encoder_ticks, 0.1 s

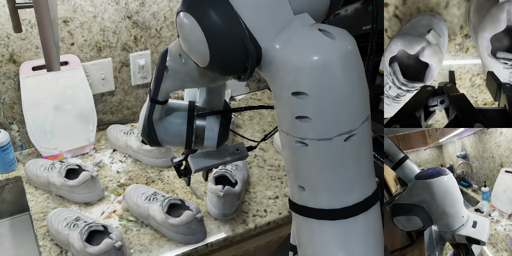R joints 32 15 -50 -148 38 165 -25, 426 -204 118, 14 -7 -99, 47 88 0, 45. Camera -130 476 883, 53 -63 -57, -77 -64 0
2409,2218,1473,360,2478,3930,1759,45

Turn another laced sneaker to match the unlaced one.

2464,2178,1433,351,2358,3845,1743,45
